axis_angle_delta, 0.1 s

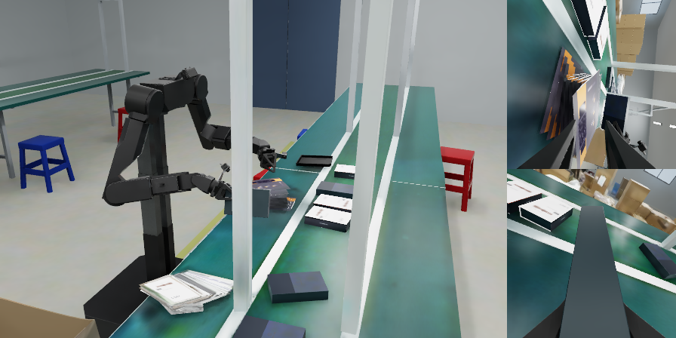R 384 -191 132, 95 3 -31, 15 -92 36, 30. L 399 231 112, 60 -74 -30, 19 -24 95, 29. Camera 993 -1665 832, -32 88 -34, 94 34 0

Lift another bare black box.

right position: -2.7 2.8 0.5; rotation: -0.46 -0.12 0.88 4.3; gripper: 0.0
left position: 0.0 0.0 0.0; rotation: -0.02 -0.63 0.77 0.1; gripper: 3.0
